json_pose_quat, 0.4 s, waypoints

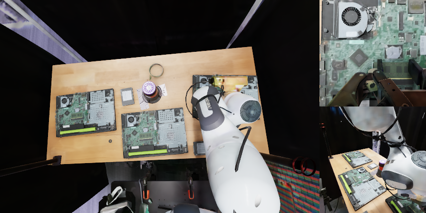R 646 -158 53, 37 4 -93, 10 -100 0, 45. Camera 424 58 861, 16 10 -98, 13 -99 -8
{"arm": {"position": [0.646, -0.158, 0.053], "rotation": [0.011, -0.981, -0.047, -0.187], "gripper": 0.045}}

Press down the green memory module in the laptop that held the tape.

{"arm": {"position": [0.648, -0.158, 0.119], "rotation": [0.010, -0.980, -0.046, -0.193], "gripper": 0.080}}
